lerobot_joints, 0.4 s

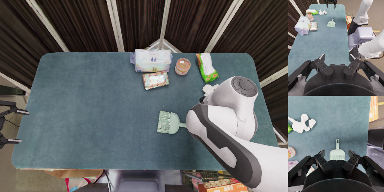R joints 17 -10 -23 -152 -2 142 49, 409 -282 153, -2 5 -100, -99 15 2, 85. L joints 0 -28 36 -140 -14 99 78, 325 378 319, 1 -56 -83, -100 -3 0, 85. Camera 234 -36 850, 37 0 -93, 2 -100 0
{"right_j1.pos": 17.2, "right_j2.pos": -10.0, "right_j3.pos": -23.2, "right_j4.pos": -152.2, "right_j5.pos": -1.7, "right_j6.pos": 141.8, "right_j7.pos": 49.4, "right_grip.pos": 100, "left_j1.pos": -0.2, "left_j2.pos": -28.1, "left_j3.pos": 35.5, "left_j4.pos": -140.1, "left_j5.pos": -13.8, "left_j6.pos": 99.4, "left_j7.pos": 77.5, "left_grip.pos": 100}

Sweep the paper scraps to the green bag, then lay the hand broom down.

{"right_j1.pos": 17.2, "right_j2.pos": -13.0, "right_j3.pos": -23.2, "right_j4.pos": -153.9, "right_j5.pos": -3.6, "right_j6.pos": 141.9, "right_j7.pos": 51.2, "right_grip.pos": 100, "left_j1.pos": -0.2, "left_j2.pos": -28.1, "left_j3.pos": 35.5, "left_j4.pos": -140.1, "left_j5.pos": -13.8, "left_j6.pos": 99.4, "left_j7.pos": 77.5, "left_grip.pos": 100}
